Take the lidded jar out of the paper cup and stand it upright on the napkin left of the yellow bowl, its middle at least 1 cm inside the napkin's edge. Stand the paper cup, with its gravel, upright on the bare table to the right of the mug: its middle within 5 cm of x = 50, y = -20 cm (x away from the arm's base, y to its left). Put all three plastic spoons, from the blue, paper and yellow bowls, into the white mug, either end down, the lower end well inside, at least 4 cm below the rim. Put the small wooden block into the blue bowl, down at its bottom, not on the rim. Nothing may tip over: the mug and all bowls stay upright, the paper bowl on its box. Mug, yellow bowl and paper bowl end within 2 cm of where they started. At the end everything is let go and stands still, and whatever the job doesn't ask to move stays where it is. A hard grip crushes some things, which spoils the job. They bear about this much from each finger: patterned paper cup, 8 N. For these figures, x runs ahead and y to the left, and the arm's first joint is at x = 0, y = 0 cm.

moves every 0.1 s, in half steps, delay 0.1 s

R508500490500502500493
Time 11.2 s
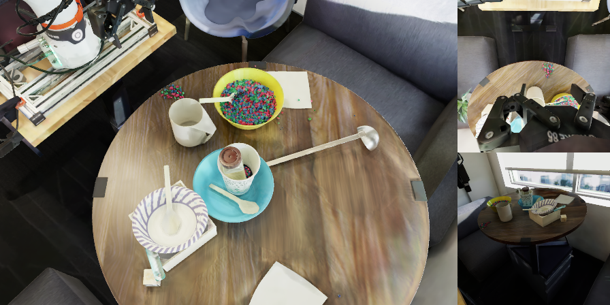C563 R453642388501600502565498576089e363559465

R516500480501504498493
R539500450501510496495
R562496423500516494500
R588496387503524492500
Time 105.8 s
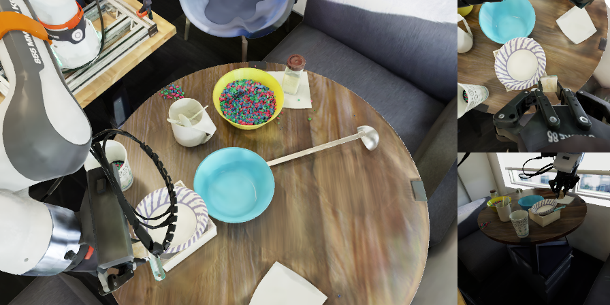C563 R470659284538592511531499405031e403584389

R602506635496506524490
R595532630496506522490
R588558621497506520490
R584572614495506519490
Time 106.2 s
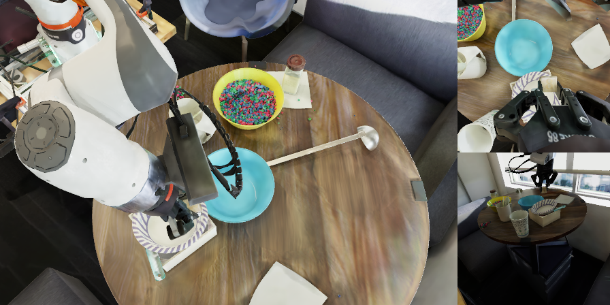C563 R491663304530595510531500405031e410577399

R575574598494506517490
R567572586495506515490
R544550561496506511490
R527534537497506509490
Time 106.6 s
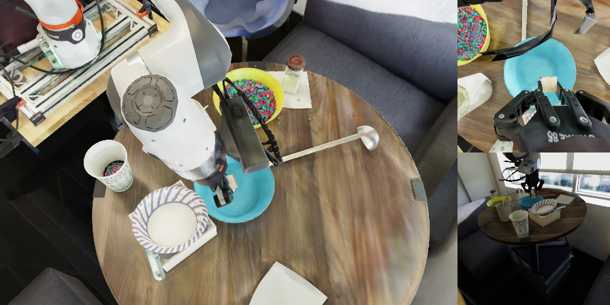C563 R505676319525596509531501405031e416577403

R507514511495506507490
R495500496496506505490
R491494490496506505490
R491490490498506506490
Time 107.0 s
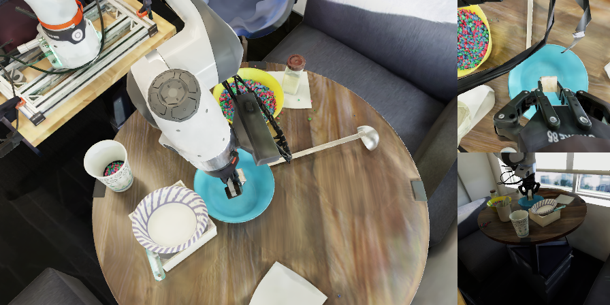C563 R507678322524597508531501405031e418577404

R490490492498506506490
R490490492498504506490
R492490493
R496490494
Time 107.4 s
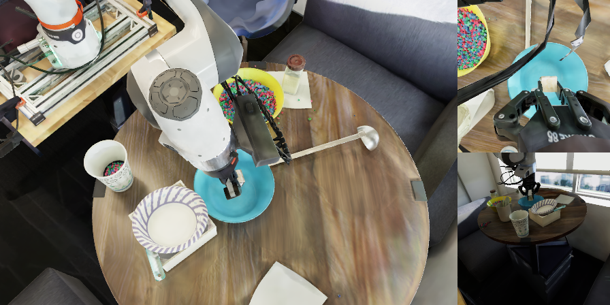C563 R506678321522597507529500404031e418577404

R497490497
R498492499
R497494503
R497498503
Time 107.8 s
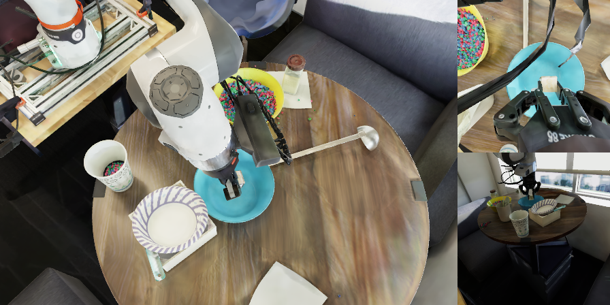C563 R506677320522597506528499404031e418577404

R496500505
R497500503
hold
hold
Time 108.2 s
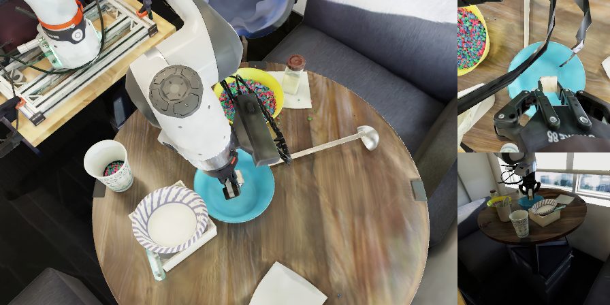C563 R506677321522597507528500404031e418577404

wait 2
R502512501
R502522501
R506548502
R508572503
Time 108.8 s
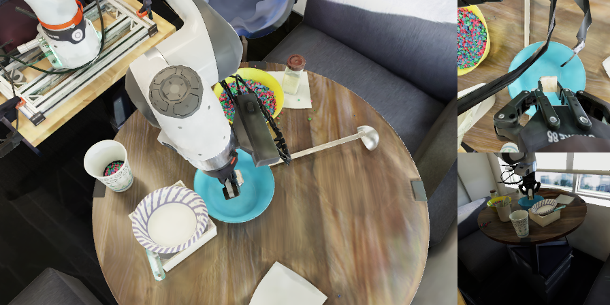C563 R505678321521597507529501404031e418577404

R510588502
R514592497
R516578497495500496490
R516562497495498496490
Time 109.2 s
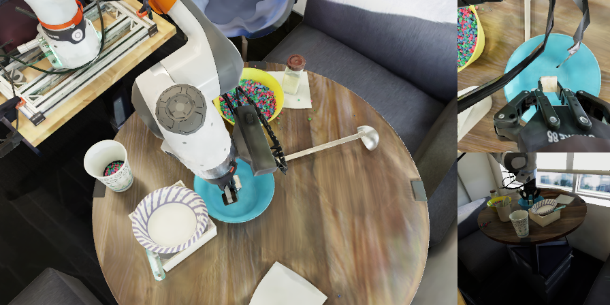C563 R505689322520598509528503404031e420580402

R516540497495498496490
R514524497496498494490
R514516497494498494518
R512514496494498494518
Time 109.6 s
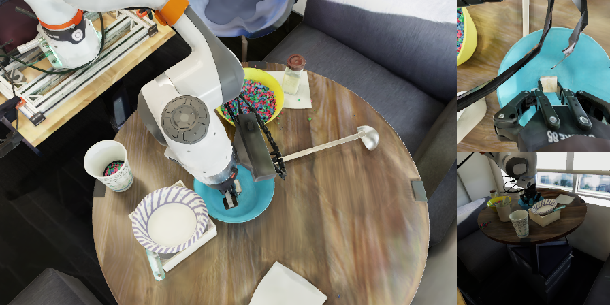C563 R505692322520598509527503404031e421582400

R511514498496498494518
R511514500496498494511
R511514500496498494500
R511514500496498494500
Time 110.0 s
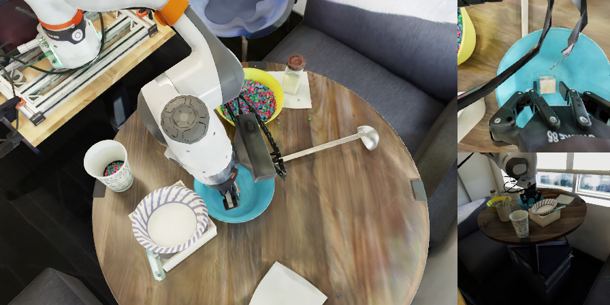C563 R505692321520598508527502404049e421582401

R510512502
R508508503
R506504500
hold
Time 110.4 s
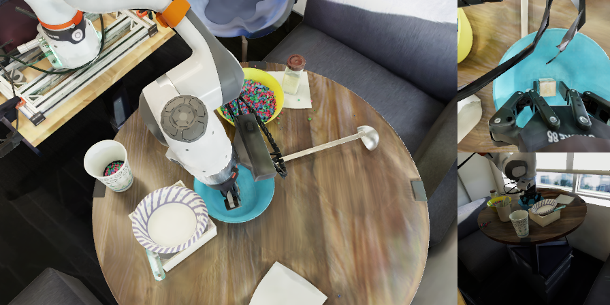C563 R506694321522597507528500404049e421582401

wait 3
R499486497
R497474497
R492436497
R489400496
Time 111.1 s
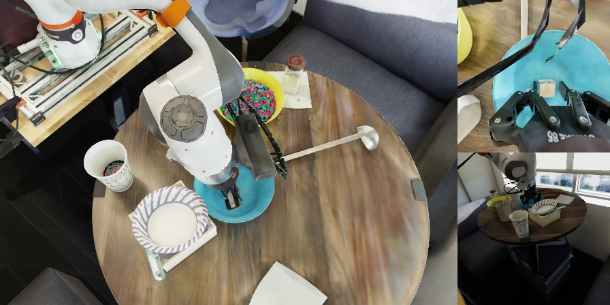C563 R507693321523597506528499404049e420581401

R481356499501500503540
R473326503503500503540
R471326504504500506537
R470338506504502506527
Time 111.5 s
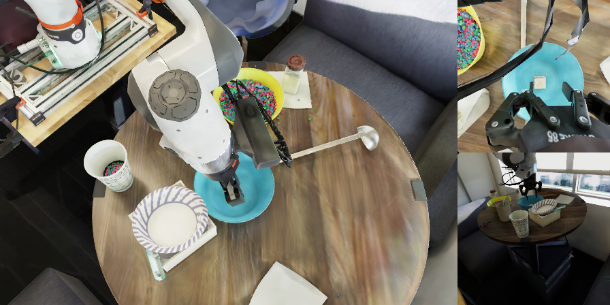C563 R506672319524597505530498405070e417576405

R472382507504502506518
R476420506504504506509
R481460506506504506500
R483484505505506508500
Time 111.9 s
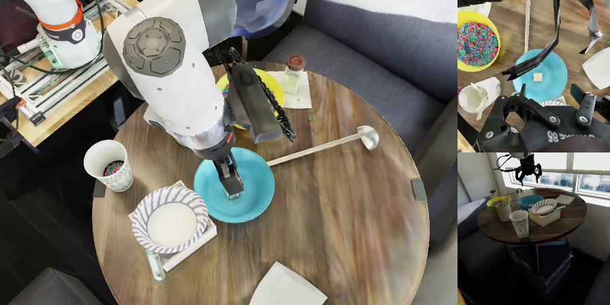C563 R505656320525597505531497405089e414572409

R484494503505506508500
R486496503504506508500
R487496502504506506500
R487496502504506506500
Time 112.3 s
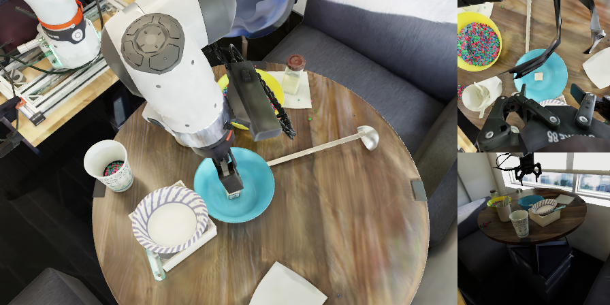C563 R504656320524597506530498405089e414572409

R487494500502504505500
R491494497
R494498498
hold
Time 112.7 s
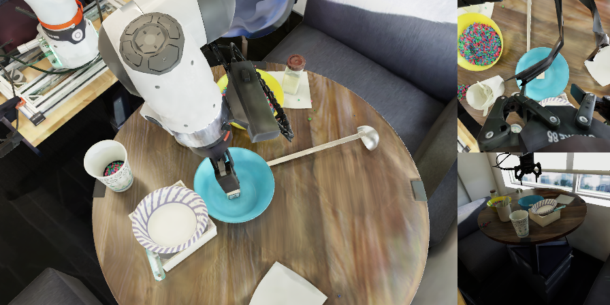C563 R503655320523597507528500404089e414572409

hold
hold
hold
hold
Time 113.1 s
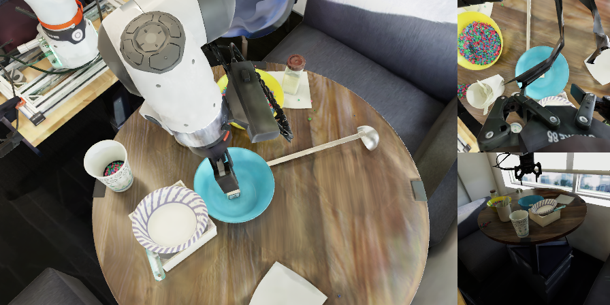C563 R503656320522597507528500404089e414572409

hold
hold
hold
hold
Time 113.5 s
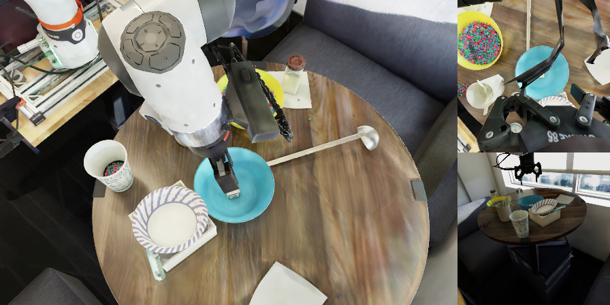C563 R503656320522597507528500404089e414572409

hold
hold
hold
hold
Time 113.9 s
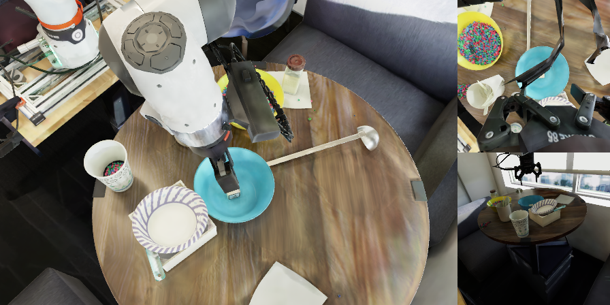C563 R503656320522597507529500404089e414572409

hold
hold
hold
hold
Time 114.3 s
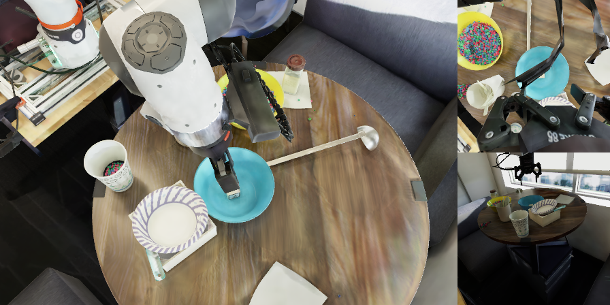C563 R503656320522597507529500404089e414572409

done
